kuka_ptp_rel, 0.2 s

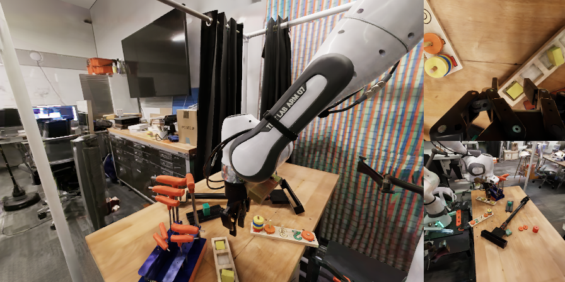R joints -15 -9 28 -152 8 143 1, 402 91 88, -4 0 -100, -8 100 0, 37. Camera 140 457 474, 68 -69 -24, -71 -70 -2

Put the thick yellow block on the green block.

PTP_REL {A1 2.39, A2 -1.83, A3 0.32, A4 -1.78, A5 2.09, A6 0.12, A7 -1.85}
GRIP(37.9)
